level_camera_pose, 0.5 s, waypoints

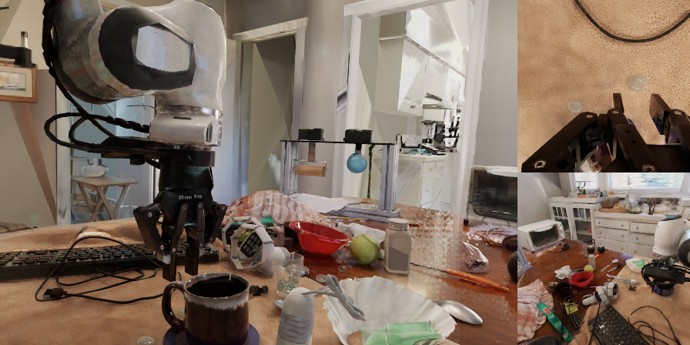R -100 178 468, -3 100 -3, 67 4 74, 29. Camera 249, 0 9 100, 100 -4 0
R475545367497600497567504574029

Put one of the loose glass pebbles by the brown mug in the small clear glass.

R476548370500600500566500575029
